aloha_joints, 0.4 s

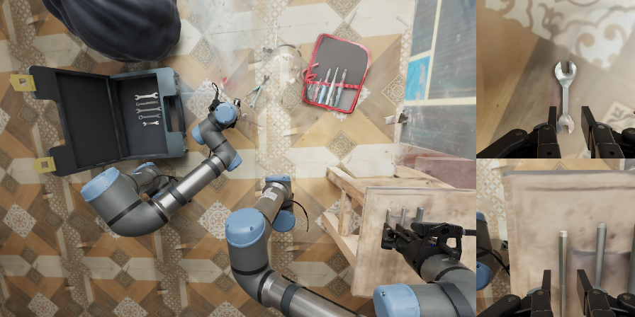R joints 13 -106 68 -52 -90 -84, 193 -534 555, 0 0 -100, 11 -99 0, 26. L joints 44 -74 114 -129 -90 -130, 454 -5 61, 0 0 -100, 99 -13 0, 25. Camera 470 -143 1175, -21 9 -97, 10 -99 -12
[0.760, -1.286, 1.982, -2.259, -1.566, -2.263, 0.29, 0.229, -1.850, 1.185, -0.903, -1.571, -1.468, 0.30]

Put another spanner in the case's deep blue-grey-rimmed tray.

[0.759, -1.239, 2.012, -2.337, -1.566, -2.254, 0.23, 0.229, -1.850, 1.185, -0.903, -1.571, -1.468, 0.30]
